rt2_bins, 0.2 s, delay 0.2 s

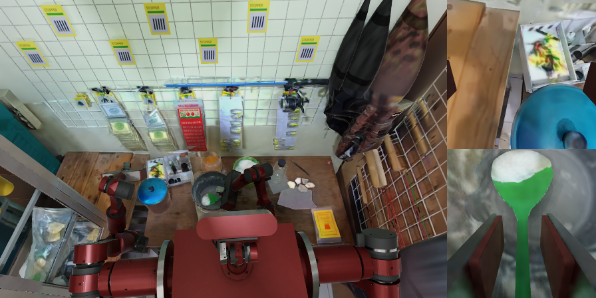R 370 31 134, 10 40 -91, 97 -24 1, 25. L 474 420 242, 60 -1 -80, 2 -100 3, 92. Camera -113 20 1267, 55 -1 -83, -6 -100 -3

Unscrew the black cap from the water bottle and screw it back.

0 130 124 156 128 128 128 187 128 118 129 128 125 125 1
